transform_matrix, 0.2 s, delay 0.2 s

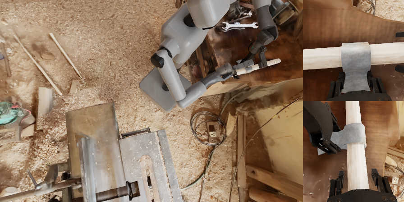R 404 196 57, 39 63 -67, 85 -53 0, 58. L 413 298 51, 21 -12 -97, -52 -85 0, 49. Camera 223 -562 1079, -15 17 -97, 75 66 0
right matrix: 0.354 0.850 0.391 0.404 0.573 -0.527 0.627 0.196 0.739 0.002 -0.673 0.057; gripper: 0.058
left matrix: 0.827 -0.522 0.208 0.413 -0.506 -0.853 -0.125 0.298 0.243 -0.002 -0.970 0.051; gripper: 0.049

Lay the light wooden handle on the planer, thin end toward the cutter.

right matrix: 0.353 0.852 0.387 0.408 0.572 -0.524 0.632 0.206 0.741 -0.002 -0.672 0.056
left matrix: 0.827 -0.522 0.207 0.413 -0.506 -0.853 -0.126 0.298 0.243 0.000 -0.970 0.051; gripper: 0.016
